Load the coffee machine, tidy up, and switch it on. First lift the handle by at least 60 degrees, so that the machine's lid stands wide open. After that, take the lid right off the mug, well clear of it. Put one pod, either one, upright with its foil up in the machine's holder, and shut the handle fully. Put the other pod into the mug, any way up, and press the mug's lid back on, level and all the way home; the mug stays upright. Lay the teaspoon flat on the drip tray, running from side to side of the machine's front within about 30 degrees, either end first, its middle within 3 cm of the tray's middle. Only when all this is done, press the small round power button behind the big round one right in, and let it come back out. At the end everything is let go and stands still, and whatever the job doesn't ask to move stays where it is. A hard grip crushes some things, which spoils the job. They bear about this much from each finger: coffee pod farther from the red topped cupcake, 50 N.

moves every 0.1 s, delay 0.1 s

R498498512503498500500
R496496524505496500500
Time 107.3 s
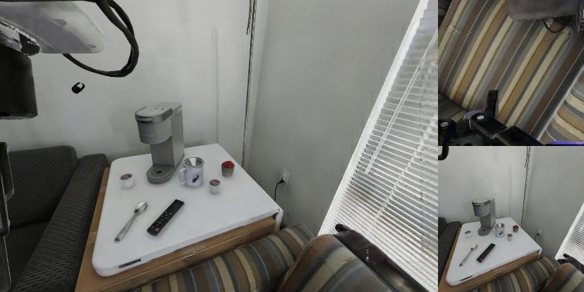C527 R457541270505593464423527558089e369435220

R493494539509494500500
R492492549511492499500
R492489554512491499500
R492488554512491499500
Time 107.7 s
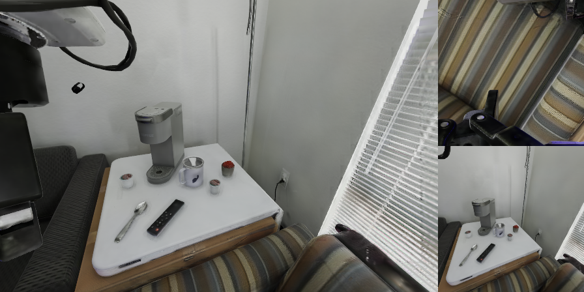C527 R455540279507595470421524556089e369435220

R492488554513490500500
R492488554513490500500
R495490541510493500500
R495490541509493500500
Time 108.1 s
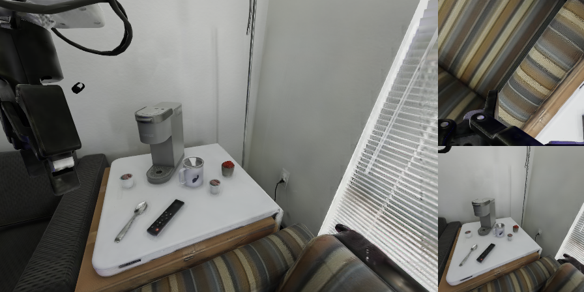C527 R452538294510598482416518552089e370435220

R495491545510492500500
R494490552511491500500
R496492542509493500500
R495492543509493500500
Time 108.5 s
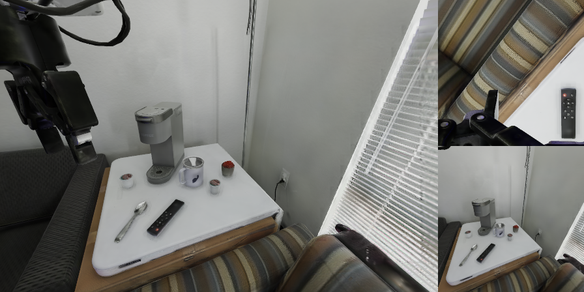C527 R450536305512599492413514547089e370435220

R495492546510493500500
R494491552511491500500
R496492542508493500500
R496492544509493500500
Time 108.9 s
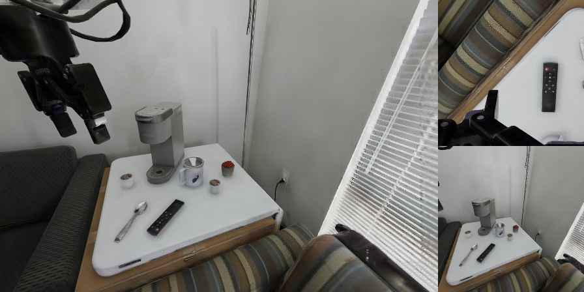C527 R448534316512599502410510543089e372434222

R495492547510492500500
R494491553511491500500
R495492543509493500500
R495492544509493500500
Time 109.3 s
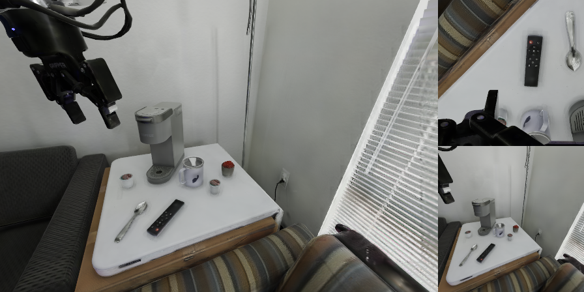C527 R446532328512599512408507537089e374434224

R495491547510492500500
R494490553511491500500
R496492543509493500500
R496492545509493499500
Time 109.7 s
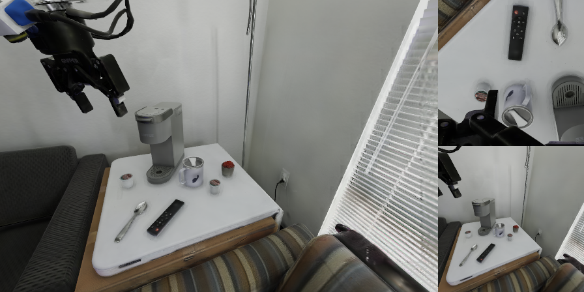C527 R444530339512597521405504532089e376434228

R496492547510492499500
R494490553511491499500
R496492543509493500500
R496492545509493500500
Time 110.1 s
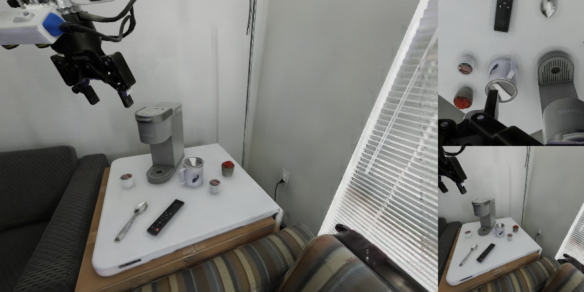C527 R442528351511595530403503525089e379434232

R497491548510492500500
R495489553511491499500
R497491544509493499500
R497492545509493499500
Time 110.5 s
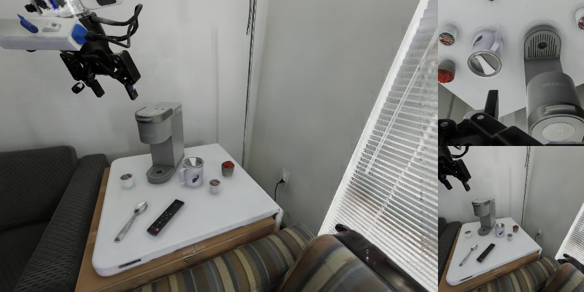C527 R439526363508592539402501519089e381434237

R497491547510493499500
R496489553512492499500
R498491544509493499500
R499492543509493499500
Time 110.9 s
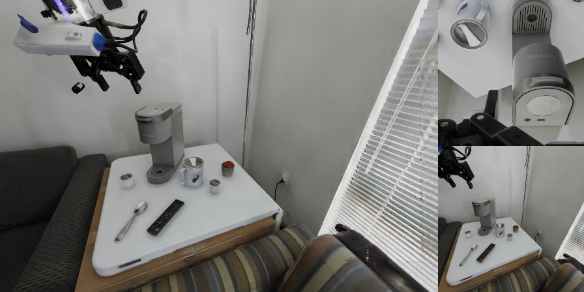C527 R437525374505588548401499512089e383435243

R500492540508494498500
R499491539509494498500
R499492536508495498500
R499492532507495499500
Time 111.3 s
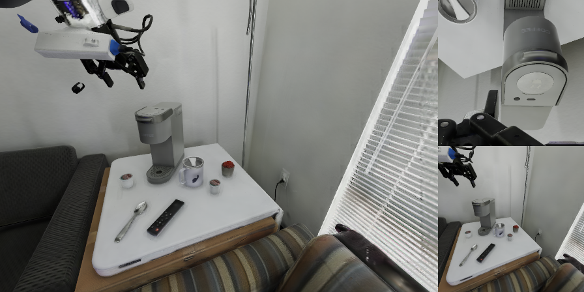C527 R436523383503584554400499507089e384436248

R500494525505497499500
R500493522505497499500
R500493521505497499500
R499493520505497499500
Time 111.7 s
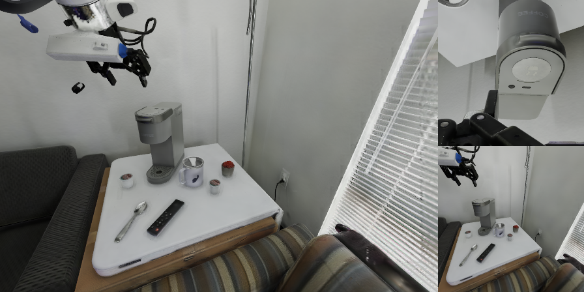C527 R435523388501582557400499504089e385437252

R500494520505498498500
R500494519504498498500
R499494519504498498500
R500494517504498499500
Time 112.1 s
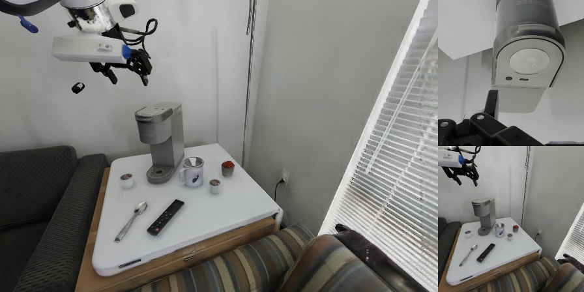C527 R435522391500581559400499502089e385437254

R500494514504499499500
R501495511503499499500
R501495509
R501495509
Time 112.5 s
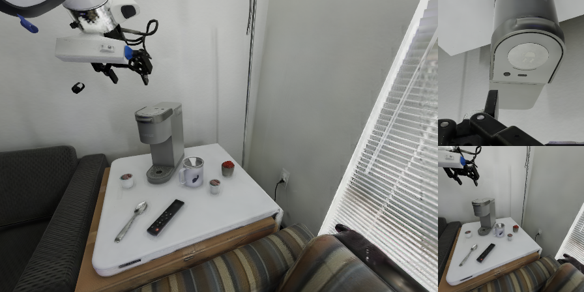C527 R435522393500580560400499501089e386438255

R501495509
R501496508
R501498505
R501500503
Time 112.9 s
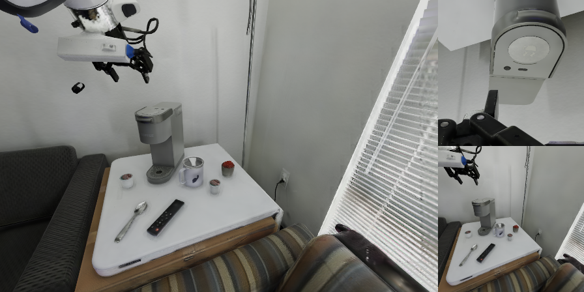C527 R435521395500579561400500500089e386438255

hold
hold
hold
hold
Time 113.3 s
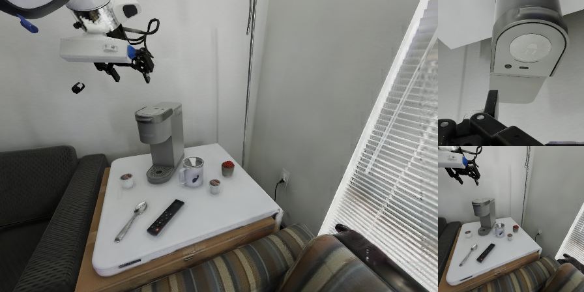C527 R435521396500579561400500500089e386438256

hold
R499511495502498500478
R498524492503496500478
R498538487505494500460
R498548482505493500460
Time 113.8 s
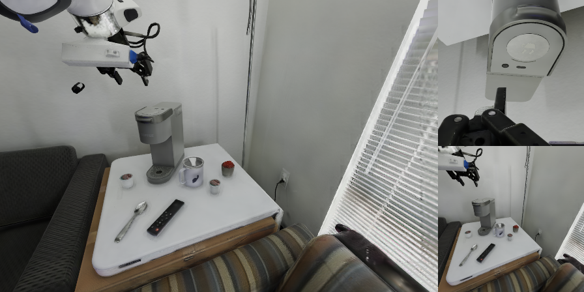C527 R435523396498577564400499498072e386439257

R499551480505493500461
R501537483503495499470
R501535485503495499460
R500536488504495499461
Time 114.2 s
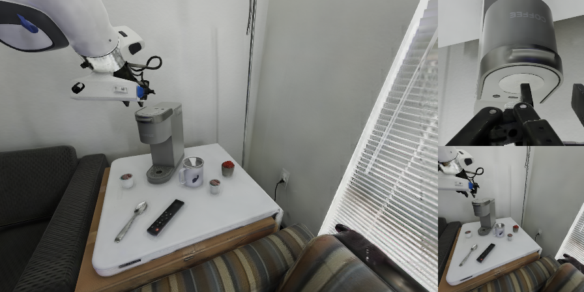C527 R434537392493573568400499492035e388440260

R499533489504495499470
R501537494504496499479
R501538499503497500488
R501536507503498500500
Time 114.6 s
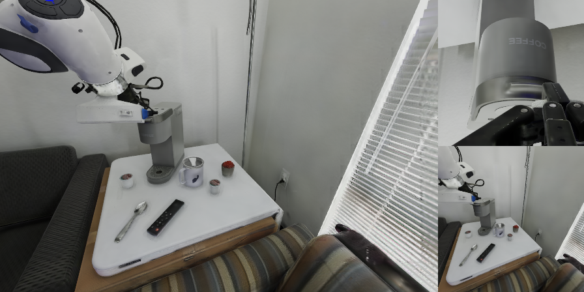C527 R434548390491571570401500488002e390442264

R503533515503498500500
R504520522503499500500
R506510526
R506502524
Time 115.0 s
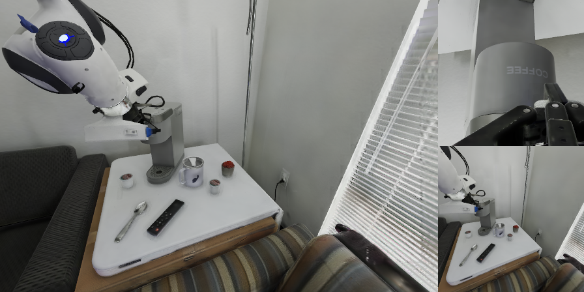C527 R433558392490569571401500487000e392445270

R506497520
R506494514
R505491509
R504487505
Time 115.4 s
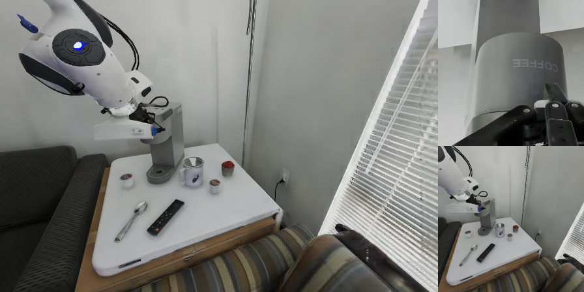C527 R434558398490568573401500486000e394448274

R503483503
R502480501498500501500
R502477500
R501471500497501501500
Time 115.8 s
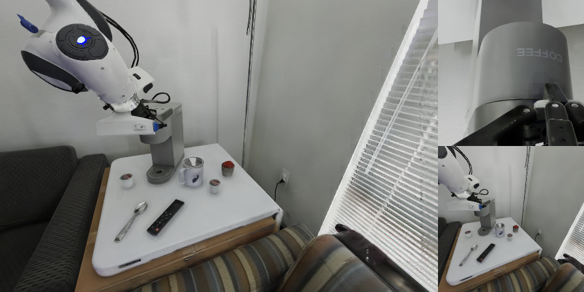C527 R435556399490569572401501486000e394448273

R502465501
R502459503498501500500
R501458505497501500500
R500462506496501500500
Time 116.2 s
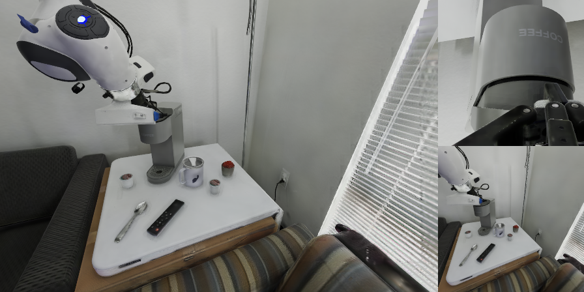C527 R435549401490570571401501486000e393446272

R499466506496500501500
R499467509496500501500
R499467511496500501500
R500467513496500502500
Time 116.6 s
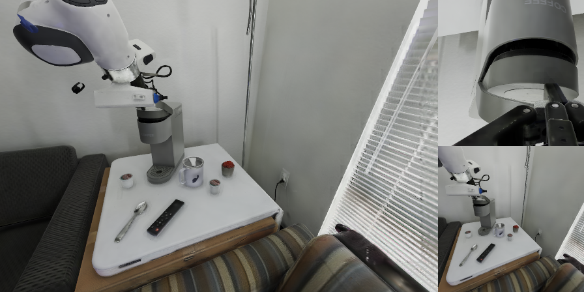C527 R436541403492573568401502486000e391445270

R499468515496500502500
R500470517496500502500
R500472518495500502500
R501476521495500502500
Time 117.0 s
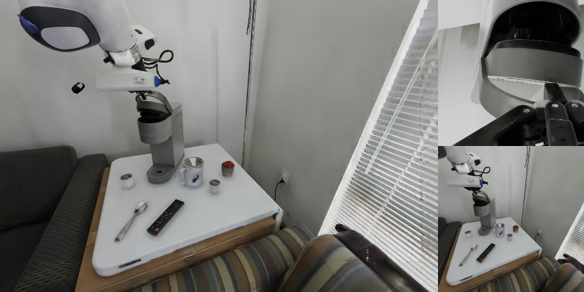C527 R436533408492574566401502486000e391445270

R503479523495500501500
R503484524495500501500
R504490522494500501500
R504493520495501501500
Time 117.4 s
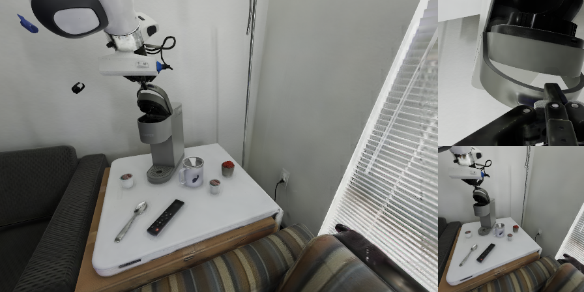C527 R436526414492576565401502486000e391446272

R504496515495501501500
R503498512496501501500
R503500509495500501500
R503501509495500501500
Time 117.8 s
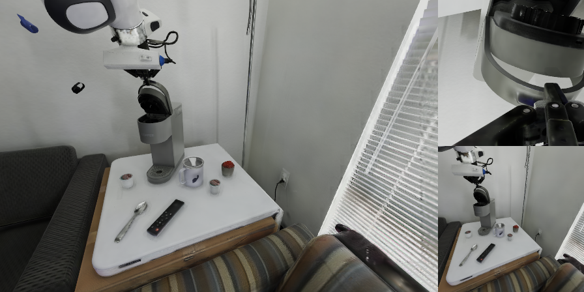C527 R437524419492577564401501486000e391448275

R503501509495501501500
R503501509495501501500
R503502507495501500500
R502504504495501500500
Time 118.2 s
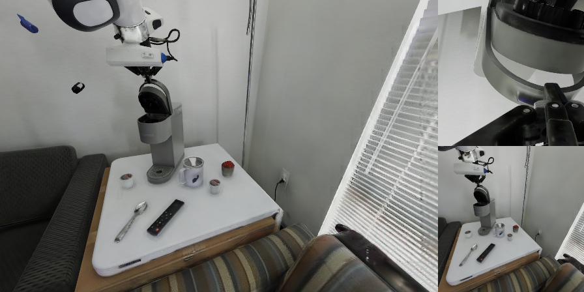C527 R437522421492577563401501486000e392450277

R502505501495501501500
R502506499496501501500
R502506497496500501500
R501506497496500501500
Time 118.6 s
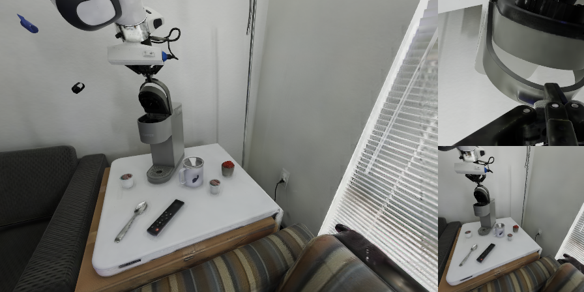C527 R437522423492577563401501486000e392451278

R501506497496500501500
R501505498497501500500
R501505498
R500504499
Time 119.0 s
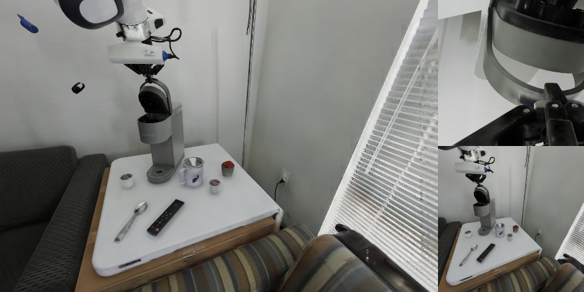C527 R438522422491579561401500486000e392451279

R500504499
R500504499
R500504499
R500504499
R500504499
R500504499
R500504499
R500504499
R499500487
R498496475
R501496460498500500500
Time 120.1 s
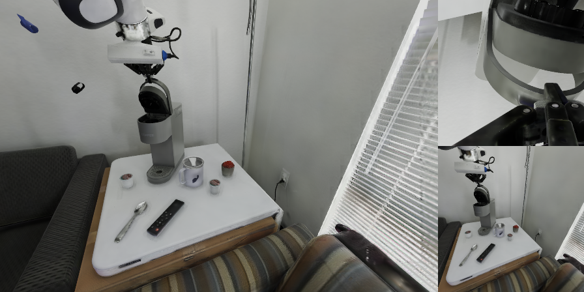C527 R438522422492579560401500486000e392451278

R503494448498501500500
R505488442498501500500
R512494452497502499500
R519504464496502499500
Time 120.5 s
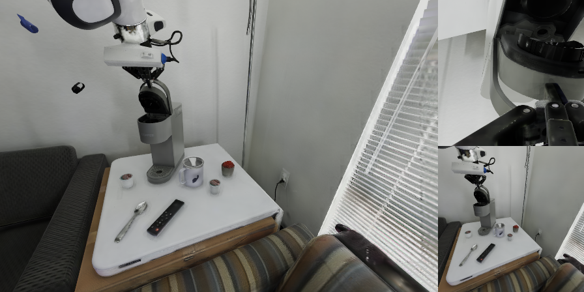C527 R440525413493582557401499489000e392448275

R525515475495503499500
R520513484496503500500
R523516492496503500514
R526518499496504500508
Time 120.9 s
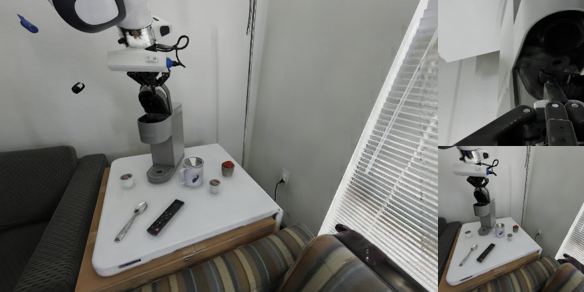C527 R447531406495585552400500492002e393448273

R531520503495504500505
R527513506497503500500
R530514508497503501500
R531515509496504501500
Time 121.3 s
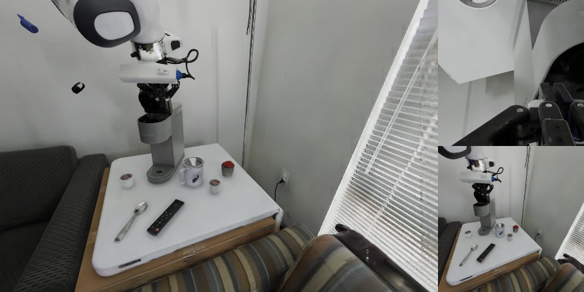C527 R454540405497589546400500495008e395452278

R535518509495505500500
R529512509497504500500
R530514510497504500511
R532515511497504500511
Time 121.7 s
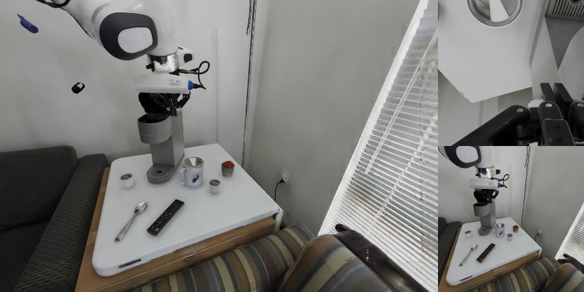C527 R462549406499591541400500500009e399458284

R536518511496504500509
R530512510497503500500
R530515511498503501500
R529518511498504501500
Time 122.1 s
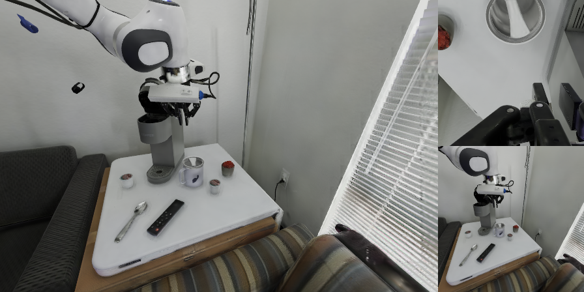C527 R470557407501594535400500503020e403466290

R531522511497504501500
R526516510499503500500
R523519510499503500500
R520520510
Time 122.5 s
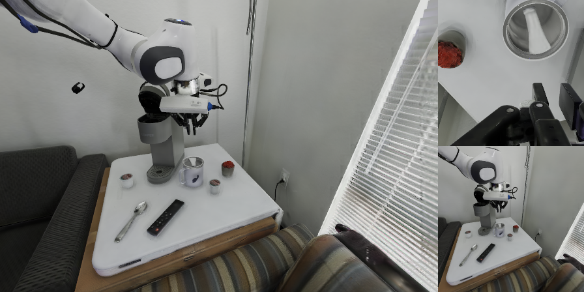C527 R477567408502595530400500506020e407475295

R518519509500502501500
R517517508
R514508508
R511503507503502501500
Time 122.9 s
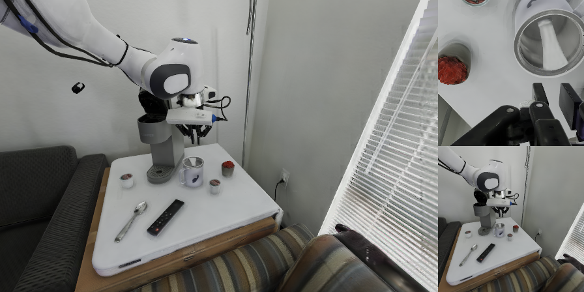C527 R480577408503596527400501508020e410482298

R509499507503501501500
R507497507503501501500
R507496507504501501500
R507496506504501501500
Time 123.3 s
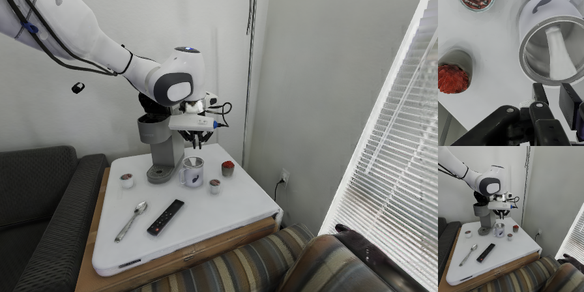C527 R481582409503597526400501508020e411486299

R507496506504501501500
R507495506504501501500
R507494507505501501500
R507491508505501500500
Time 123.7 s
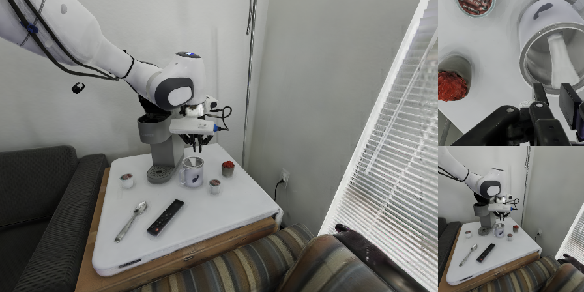C527 R481585408503597525400501508020e411488300

R507489508505501500500
R507486509505501500500
R507485508505501500500
R507485508505502500500
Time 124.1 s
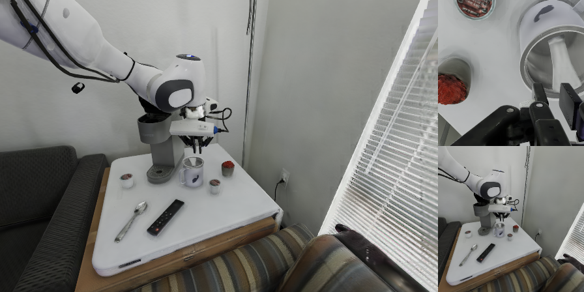C527 R481586408503597524400501508020e411489300

R507486508505502501500
R506488506505501501500
R503491504504501501500
R501494501
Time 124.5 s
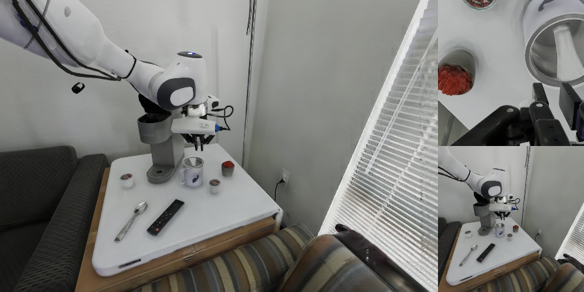C527 R483584410503596528400500509020e412489300

R498496500
R496497499
R496498499
R497500497
